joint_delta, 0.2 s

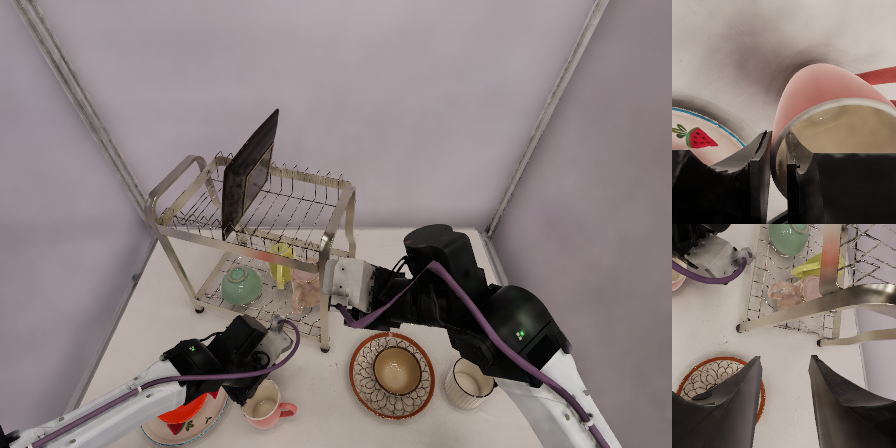R joints 36 77 108 -65 -22 -47, 237 -79 405, 40 76 -51, 87 -14 47, 33. L joints -42 76 52 -41 1 2, 199 132 94, 27 -26 -93, -69 -72 0, 7. Camera -51 -56 877, 69 1 -72, 1 -100 0

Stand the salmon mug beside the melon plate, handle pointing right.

R500500500500500500501 L537487529477494491493
